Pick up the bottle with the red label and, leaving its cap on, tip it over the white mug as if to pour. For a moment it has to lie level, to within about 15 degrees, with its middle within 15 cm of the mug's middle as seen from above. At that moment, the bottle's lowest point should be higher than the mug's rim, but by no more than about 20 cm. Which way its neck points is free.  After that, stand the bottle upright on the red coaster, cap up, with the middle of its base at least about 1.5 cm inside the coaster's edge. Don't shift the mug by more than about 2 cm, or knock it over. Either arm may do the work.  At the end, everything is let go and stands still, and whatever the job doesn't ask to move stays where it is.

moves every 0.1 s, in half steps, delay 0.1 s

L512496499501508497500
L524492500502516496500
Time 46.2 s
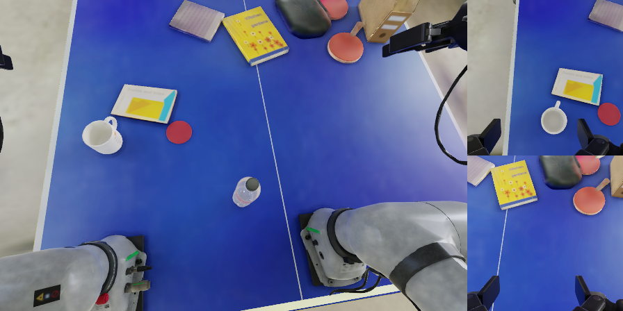C571 R592580334496588547599497514090e591538183 L402579314494588548600502510090e433536165

L548486499503532493500
L569478499504544488500
L587474497506554484500
L594470492507558481500
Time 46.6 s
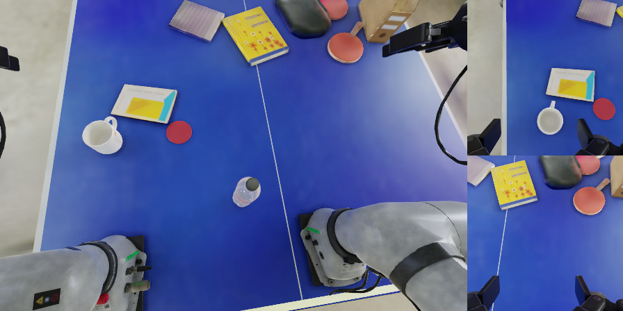C571 R592580334496588547599497514090e591538183 L407578315503587549600500494090e427536165

L596470489507560481500
L596472486507560481500
L595476484508560483500
L594478482508560483500
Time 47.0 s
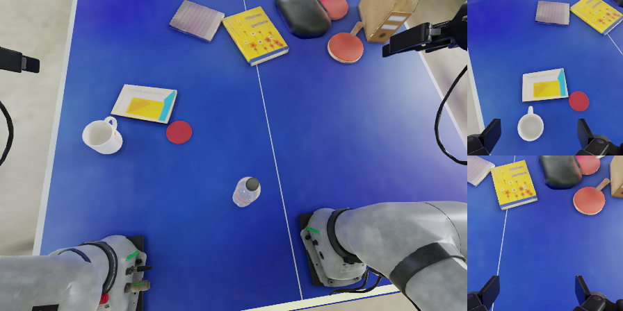C571 R592580334496588547599497514090e591538183 L419577315522586547594494466090e415537165

L594484482508560483500
L593486481508558480500
L592488479508558480500
L592492479507558481500
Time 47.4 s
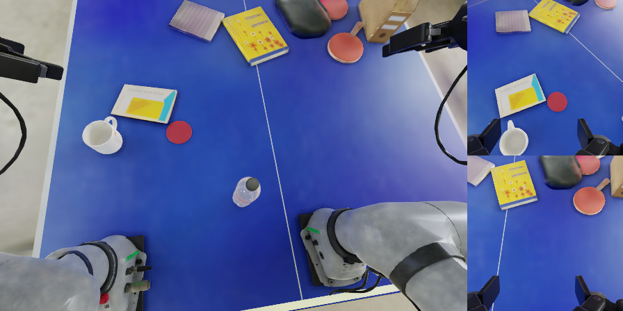C571 R592580334496588547599497514090e591538183 L431577314540582541581490442090e404537168

L593496476507560481500
L593502476505560482500
L591508478505560482500
L590514480505560482500
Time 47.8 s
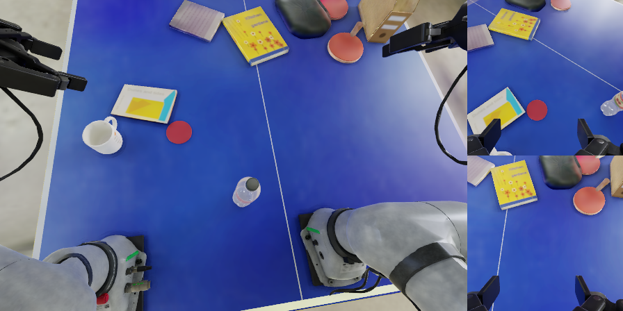C571 R592580334496588547599497514090e591538183 L444578311555578530560488421090e392538173

L590522480503558483500
L589528481503558483500
L590534480502558484500
L588538480502558484500
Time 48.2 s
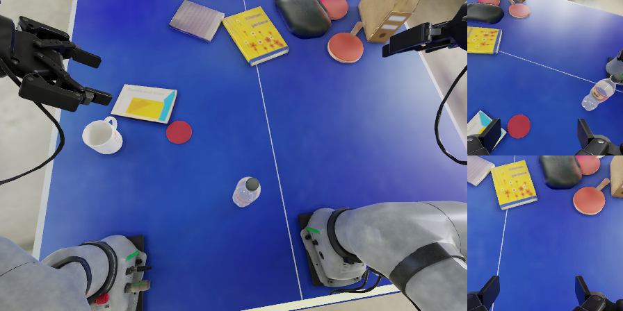C571 R592580334496588547599497514090e591538183 L456583308567573515535487407090e382537182

L589544479503558483500
L588546480504556485500
L586548481504554485500
L586550481504552485500
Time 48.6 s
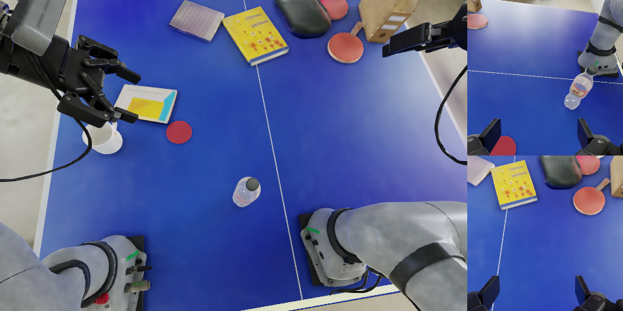C571 R592580334496588547599497514090e591538183 L469592303573568493503487401090e374534197

L565536490504538488500
L562538492504538488500
L561542490505538489500
L553534493503532491500
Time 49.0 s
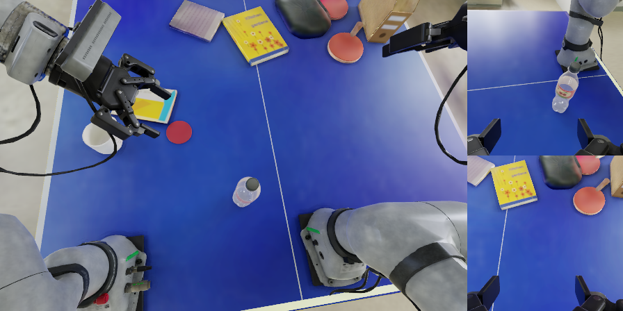C571 R592580334496588547599497514090e591538183 L476598300574565481484489402090e371531209

L559542491503534491500
L564548488503536491500
L559544491503534491500
L563552489503534491500
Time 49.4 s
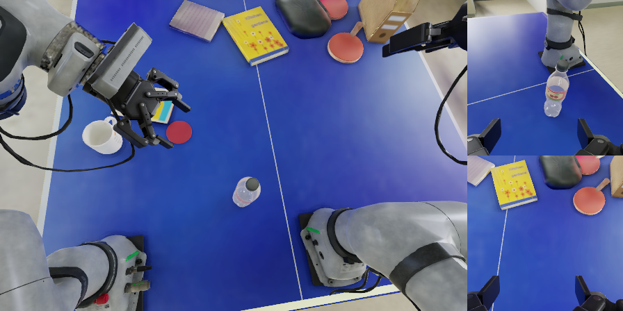C571 R592580334496588547599497514090e591538183 L484605296572562468466491406090e372529221

L564556488505536489500
L560554489504534492500
L559556487504532492500
L554554488504530492500
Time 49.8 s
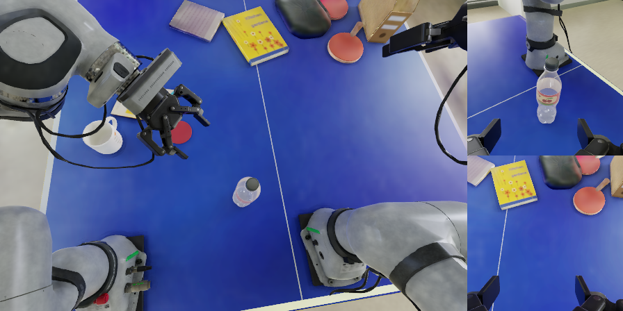C571 R592580334496588547599497514090e591538183 L493615292567559456448495415090e376527237

L549548491504526492500
L542542494503522493500
L535532498504516495500
L529524500502514496500
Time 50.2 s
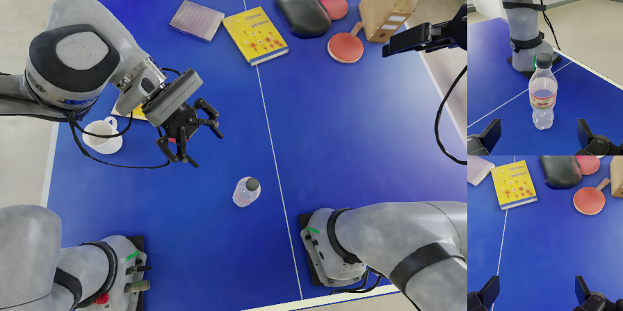C571 R592580334496588547599497514090e591538183 L497621289563558449439497421090e380526247

L524518500502510496500
L523516502502508496500
L520514501502508496500
L520514501502506496500
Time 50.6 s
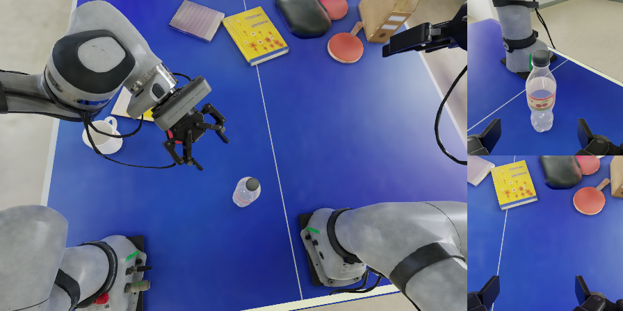C571 R592580334496588547599497514090e591538183 L499624288561558446435498424090e382526252

L521516503502506496500
L521514503502506496500
L518510505
L515506504
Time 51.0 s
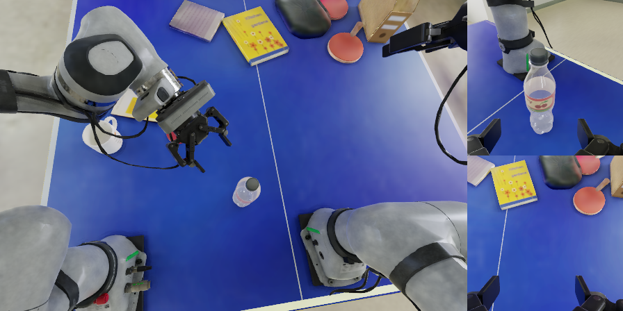C571 R592580334496588547599497514090e591538183 L501626287560557444432499426090e383526254

L512502507
L510502508
L510502508
L510502508
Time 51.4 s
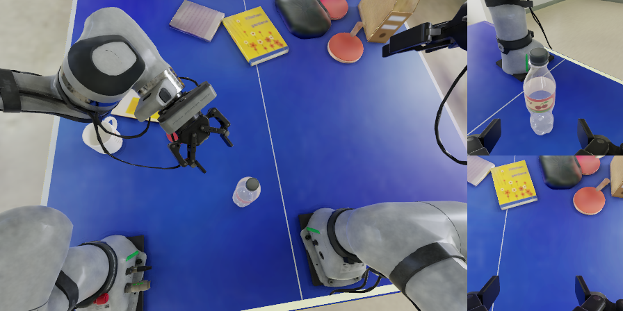C571 R592580334496588547599497514090e591538183 L501626287560557444432500427090e384526255

L509502506
L505502504
hold
hold
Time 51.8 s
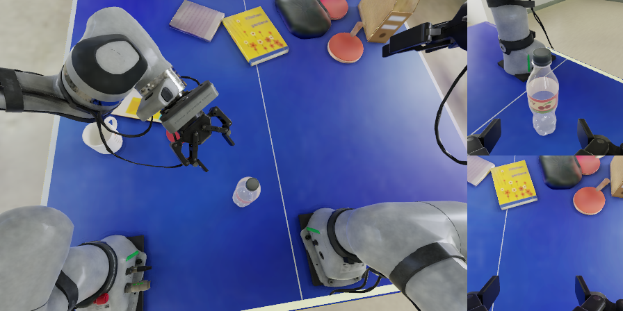C571 R592580334496588547599497514090e591538183 L502626288560557444432500427090e386525256

hold
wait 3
L508508490
L515520483
L530536470
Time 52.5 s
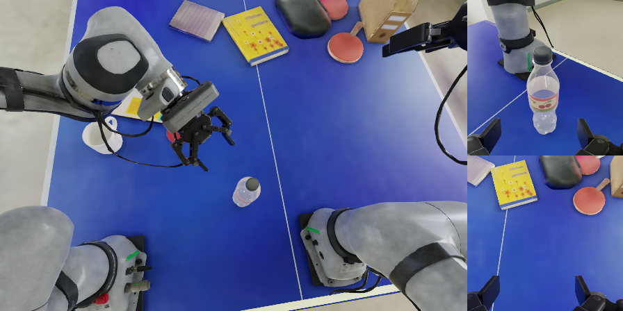C571 R592580334496588547599497514090e591538183 L503627288560557445432500427090e387525257

L544550454
L551558444
L555560439
L555558439
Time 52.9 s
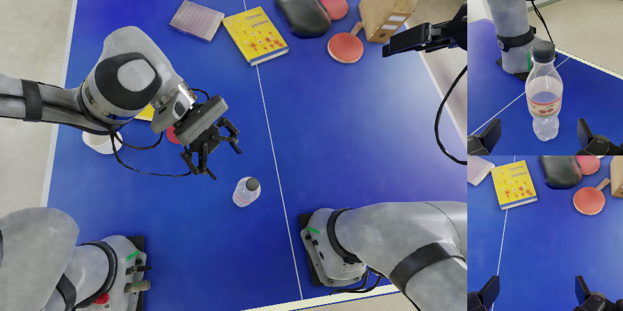C571 R592580334496588547599497514090e591538183 L509634282560558445432501426090e390526262

L555554439
L551546444
L546538447
L539528454
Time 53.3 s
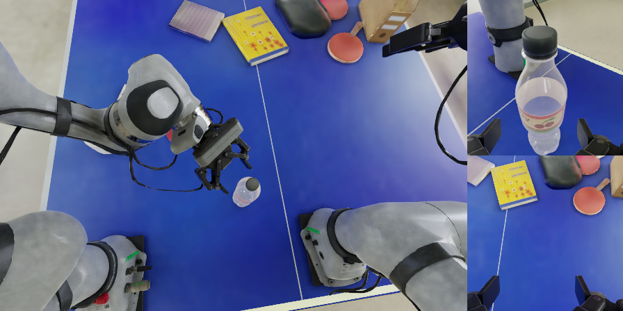C571 R592580334496588547599497514090e591538183 L516643276559560445432500427090e396527269

L535520459496500493500
L530510466496498493500
L526504471494498492500
L522496476493498490500
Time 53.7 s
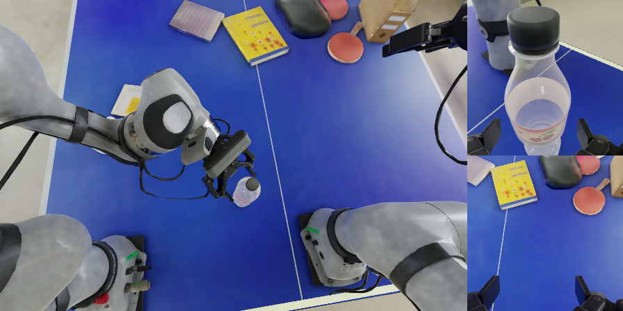C571 R592580334496588547599497514090e591538183 L519647272557561446431500427090e400528272

L517492479493498490500
L517488482493498490500
L515488483493498490500
L515488483493498490500
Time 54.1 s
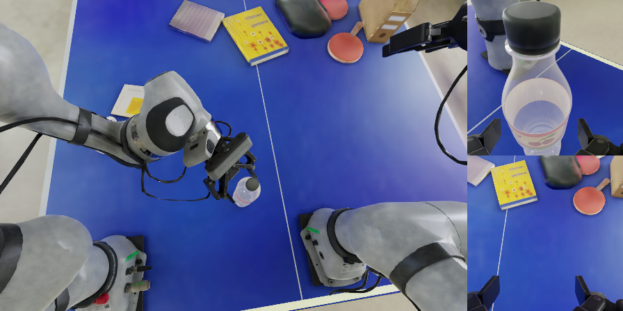C571 R592580334496588547599497514090e591538183 L520648272557561446432500427090e400529273

L515488483493498490500
L513488484493498490500
L513490487494500492500
L509492492497500495500
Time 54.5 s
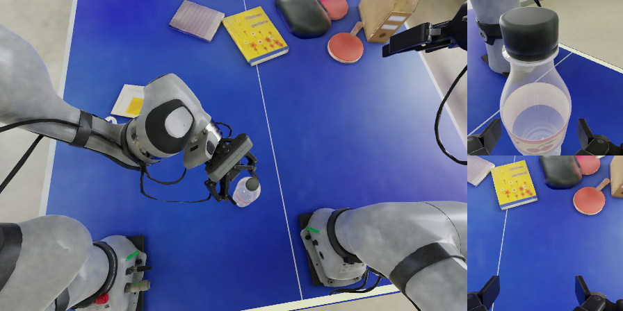C571 R592580334496588547599497514090e591538183 L521647270560558445432500427090e399531274

L503494498
hold
L496502501
L494504502
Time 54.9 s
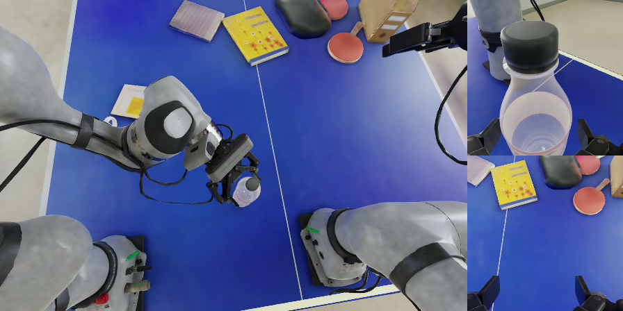C571 R592580334496588547599497514090e591538183 L522646269561556444433500426090e397533276

L494504502
L494504502
L494504502
L494504502
L495502503
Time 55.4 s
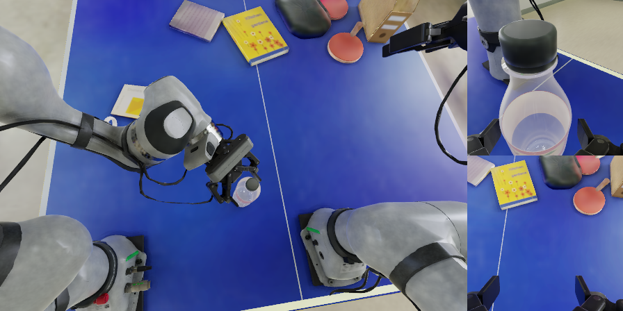C571 R592580334496588547599497514090e591538183 L522646270561556444432501427090e397533276

L495502503
L495502503499500503460
L495502503499500503460
L496502501499500503460
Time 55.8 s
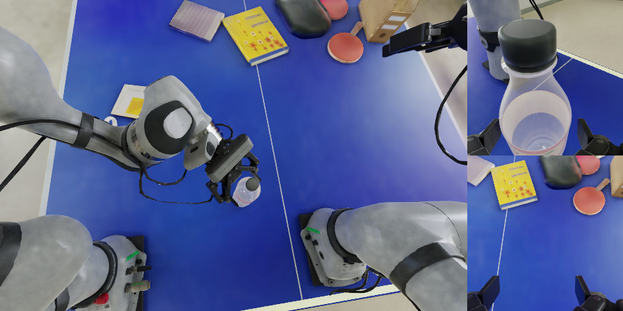C571 R592580334496588547599497514090e591538183 L522646270561556444432501427068e397533276

L496502501499500503460
L497502499499500503460
L497502499499500503460
L497502499499500503460
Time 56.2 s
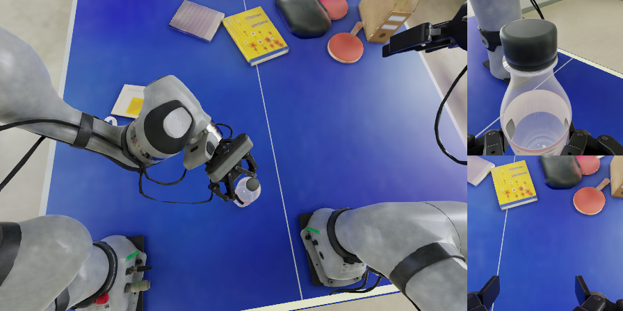C571 R592580334496588547599497514090e591538183 L522646270561557444432501426062e397533276

L497502499
L497502499
L497502499
L497502499
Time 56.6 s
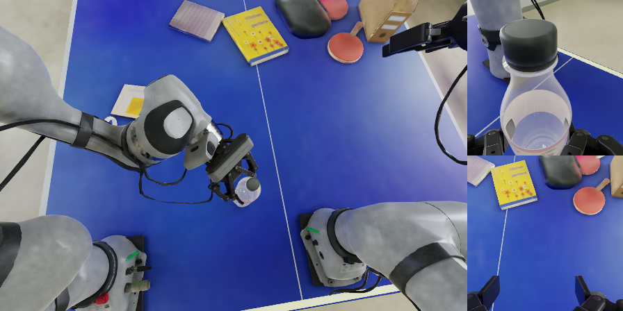C571 R592580334496588547599497514090e591538183 L522646270560557445432500426062e397531274

L494484499
L494464499
L481436503
L470412506498500501490
L440412511490494514490
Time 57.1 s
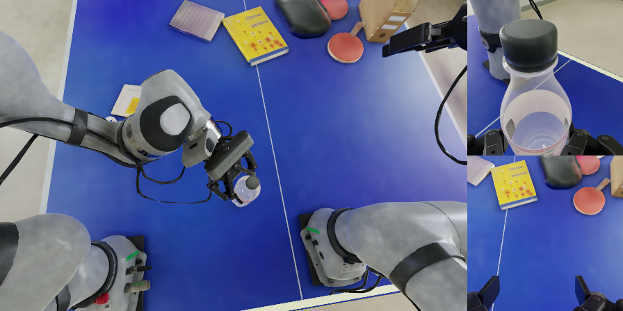C571 R592580334496588547599497514090e591538183 L520640270559558444432498427062e395529269

L416422518481490525490
L391442525476486533490
L382454529474484537490
L376462535474482537490
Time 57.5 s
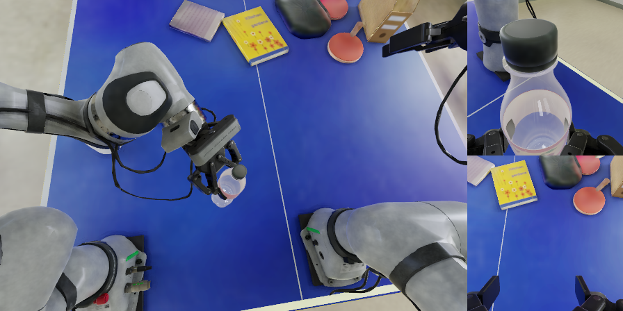C571 R592580334496588547599497514090e591538183 L504632272552561440438478424062e390523254

L376464538474482537490
L374468541475484534490
L370470544475484534490
L369474545476484536490
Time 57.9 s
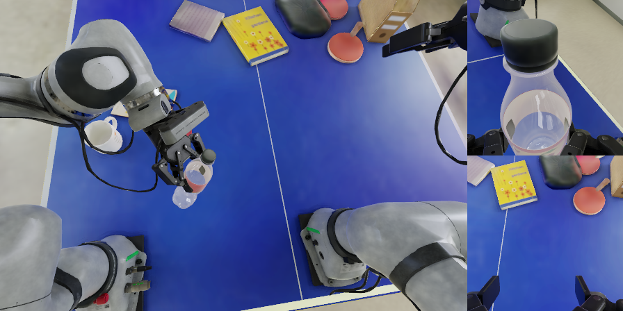C571 R592580334496588547599497514090e591538183 L482630275543562435453454425062e389520244

L365478547476484536490
L364482548476486536490
L362484549474486537490
L363486551474486537490
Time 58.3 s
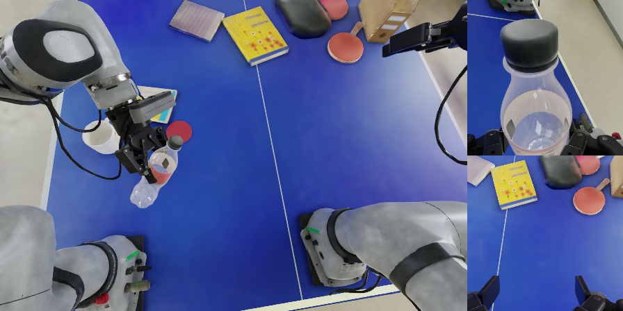C571 R592580334496588547599497514090e591538183 L460629279536560429472434430062e392517242

L363486551474486537490
L366488551475488538490
L370490551475488538490
L375490550475490538490
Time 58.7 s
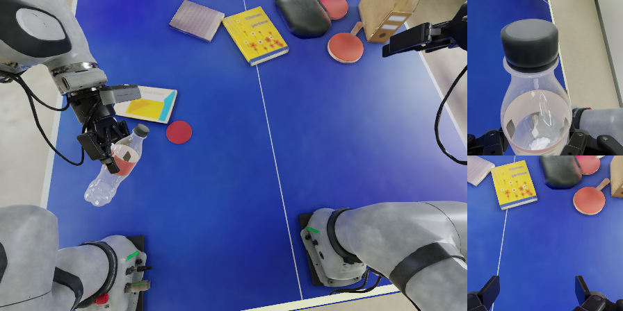C571 R592580334496588547599497514090e591538183 L436629284529556423495420440062e399516246

L380492547475488534490
L386496545472486531490
L390502545470484527490
L405510542471482522490
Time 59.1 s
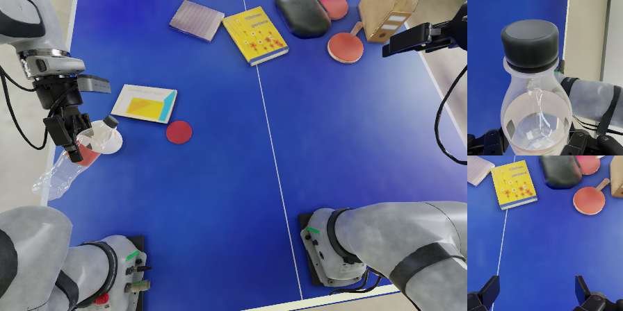C571 R592580334496588547599497514090e591538183 L414626288519554418521416450062e397519252

L418518543471482517490
L437524540475486512490
L450526536477488508490
L469524533481492503490
